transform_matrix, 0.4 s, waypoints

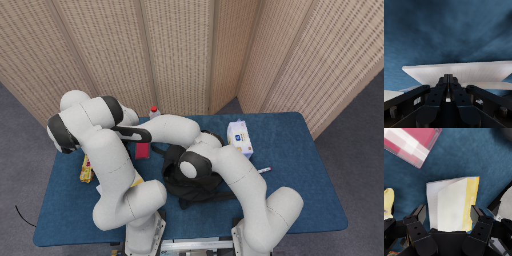R 274 400 93, -45 -14 -88, -62 -66 42, 70. L 208 485 39, -56 -49 -66, 65 -76 0, 1. Camera -185 29 1160, 54 4 -84, 9 -100 1
right matrix: 0.642 -0.622 -0.448 0.274 -0.736 -0.663 -0.136 0.400 -0.212 0.418 -0.883 0.093; gripper: 0.070
left matrix: 0.503 0.654 -0.565 0.208 0.431 -0.756 -0.492 0.485 -0.749 0.004 -0.662 0.039; gripper: 0.001

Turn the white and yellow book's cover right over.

right matrix: 0.646 -0.628 -0.434 0.274 -0.735 -0.665 -0.132 0.402 -0.206 0.404 -0.891 0.093
left matrix: 0.489 0.651 -0.581 0.203 0.425 -0.759 -0.493 0.483 -0.761 -0.006 -0.648 0.049; gripper: 0.000
